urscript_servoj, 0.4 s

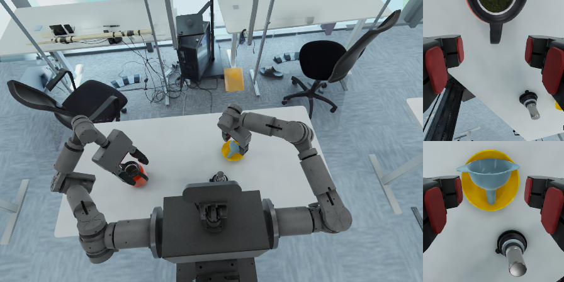R joints 11 103 141 49 116 -66 -76, 530 -162 154, 16 -9 -98, -75 -66 -6, 106. L joints -145 -53 123 -106 -80 119 -114, 381 385 202, -5 -23 -97, 84 -53 8, 106. Camera -165 2 1395, 51 -2 -86, -7 -100 -2
servoj([0.1888, 1.7996, 2.4542, 0.8631, 2.0238, -1.1456, -1.3292]) # right
rq_move(0) # right
servoj([-2.5261, -0.9325, 2.1515, -1.8472, -1.3999, 2.0729, -1.9979]) # left
rq_move(0) # left

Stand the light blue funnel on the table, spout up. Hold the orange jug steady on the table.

servoj([0.1024, 1.8146, 2.3883, 0.8601, 1.9752, -1.0512, -1.3150]) # right
servoj([-2.4557, -1.0172, 2.3201, -1.9489, -1.2248, 2.0416, -2.1215]) # left
